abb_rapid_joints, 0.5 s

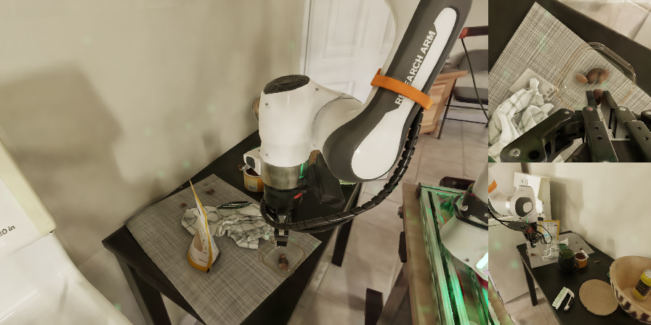R joints 5 8 18 -149 -7 157 14, 396 178 82, -1 0 -100, -27 96 0, 13. Camera 282 573 542, 38 -76 -54, -91 -42 -4
MoveAbsJ [5.2,8.4,17.7,-149.3,-7.4,156.9,13.5], vmax, fine, tool0;
g_MoveTo 13.1;

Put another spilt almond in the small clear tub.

MoveAbsJ [8.8,17.6,13.3,-147.0,-15.1,163.6,20.3], vmax, fine, tool0;
g_MoveTo 2.7;
